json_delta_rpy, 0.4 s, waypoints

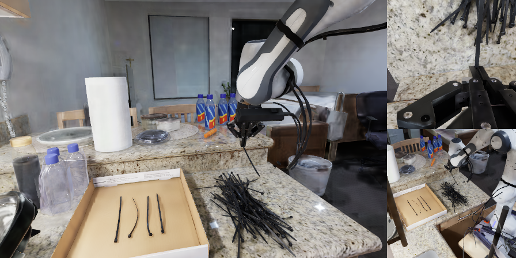R 578 -53 161, 30 -13 -95, 39 92 0, 4. Camera 9 422 394, 87 -43 -24, -45 -90 -2

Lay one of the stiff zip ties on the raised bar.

{"arm": {"position": {"x": 66.4, "y": -4.7, "z": 13.5}, "rotation": {"roll": 1.5, "pitch": 3.9, "yaw": 31.9}, "grip": 0.00}}
